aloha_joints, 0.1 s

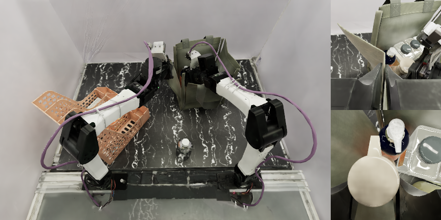R joints 22 104 82 -16 -8 -3, 459 -96 158, 68 42 -60, 51 -86 -2, 47. L joints -38 98 80 8 -17 -20, 444 1 280, 92 -35 -16, -30 -91 27, 3. Camera -125 10 846, 51 2 -86, 0 -100 -2
[-0.659, 1.709, 1.404, 0.132, -0.289, -0.341, 0.03, 0.378, 1.812, 1.438, -0.273, -0.137, -0.061, 0.51]

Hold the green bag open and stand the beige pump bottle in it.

[-0.659, 1.709, 1.404, 0.132, -0.289, -0.341, 0.00, 0.377, 1.800, 1.417, -0.310, -0.138, -0.062, 0.02]
